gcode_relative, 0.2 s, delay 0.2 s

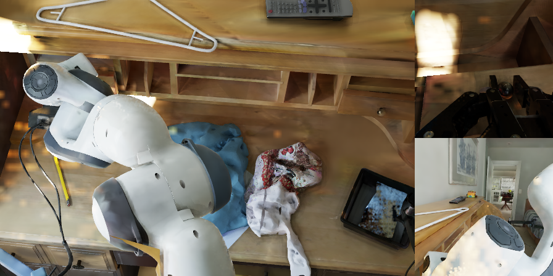R 608 535 196, 55 17 -82, -16 98 10, 21. Camera -188 -26 1352, 54 14 -83, 26 -97 0

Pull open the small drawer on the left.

G91 G1 X-21.9 Y-4.1 Z0.0 A0.0 B0.0 C0.0 S0.0
